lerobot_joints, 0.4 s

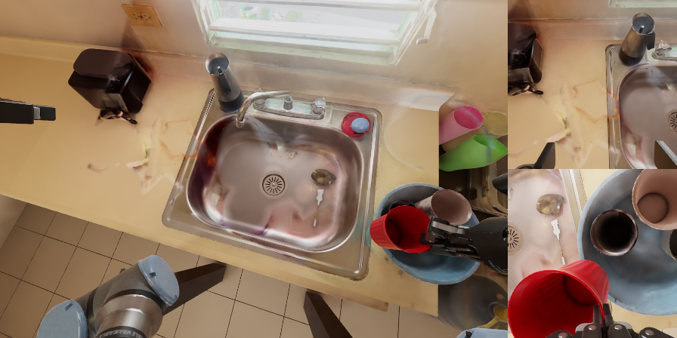R joints -80 -68 -127 -71 101 22, 350 -334 352, 4 20 -98, -21 -96 -20, 4. L joints -45 -52 -111 -85 71 41, 371 364 569, 49 1 -87, 0 -100 -1, 88. Camera 268 -69 823, 29 20 -94, 25 -96 -12
{"right_j1.pos": -80.5, "right_j2.pos": -68.1, "right_j3.pos": -126.7, "right_j4.pos": -70.8, "right_j5.pos": 101.3, "right_j6.pos": 22.1, "right_grip.pos": 5, "left_j1.pos": -44.7, "left_j2.pos": -52.2, "left_j3.pos": -110.8, "left_j4.pos": -85.0, "left_j5.pos": 70.5, "left_j6.pos": 40.8, "left_grip.pos": 100}

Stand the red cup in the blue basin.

{"right_j1.pos": -96.3, "right_j2.pos": -71.0, "right_j3.pos": -124.9, "right_j4.pos": -71.9, "right_j5.pos": 102.1, "right_j6.pos": 8.6, "right_grip.pos": 0, "left_j1.pos": -44.7, "left_j2.pos": -52.2, "left_j3.pos": -110.8, "left_j4.pos": -85.0, "left_j5.pos": 70.5, "left_j6.pos": 40.8, "left_grip.pos": 100}
